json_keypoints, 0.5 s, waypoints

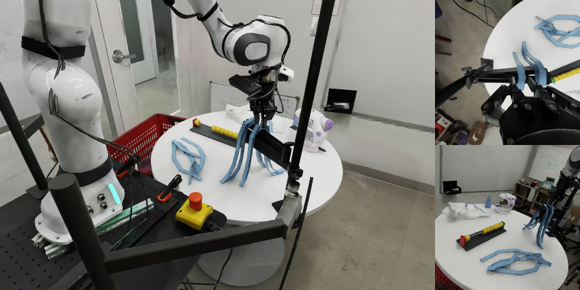R 491 -265 270, 0 0 -100, 50 86 0, 38. Camera -259 -560 687, 71 45 -54, 53 -85 0
{"arm": {"points": [490.8, -265.1, 390.5, 476.7, -290.1, 270.5, 505.6, -240.4, 270.5]}}

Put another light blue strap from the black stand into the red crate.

{"arm": {"points": [490.7, -263.8, 391.6, 485.5, -273.0, 271.7, 495.7, -255.5, 271.6]}}
